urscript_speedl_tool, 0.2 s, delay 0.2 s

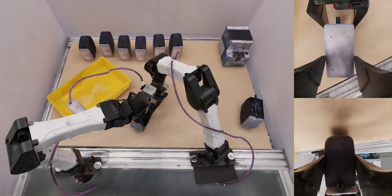R -1 779 368, -23 87 -44, 87 -1 -49, 61. L -34 707 306, 32 76 57, 87 1 -50, 60. Camera 842, -1 88 47, 100 1 0

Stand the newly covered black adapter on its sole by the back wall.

speedl(in_tool([0.003, 0.000, 0.004, 0.00, 0.00, -0.02]), a=5) # right
rq_move(139) # right
speedl(in_tool([-0.028, -0.007, 0.013, 0.03, -0.04, -0.01]), a=5) # left
rq_move(138) # left
